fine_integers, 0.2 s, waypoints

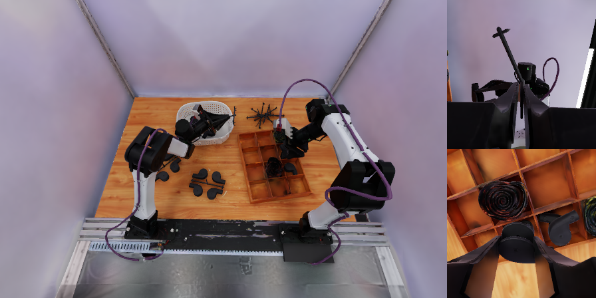R 291 -245 156, 2 53 -85, 98 -17 -8, 40. L 429 12 210, 56 -80 22, 5 30 95, 3. Camera -110 -2 853, 51 3 -86, 2 -100 -2
29071,-24533,15618,-20670,-17094,-5143,3982,42901,1202,21047,12453,5409,3363,343

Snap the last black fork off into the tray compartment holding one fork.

27637,-27085,12001,-21609,-18115,-4125,0,42894,1204,21089,12449,5403,3366,0
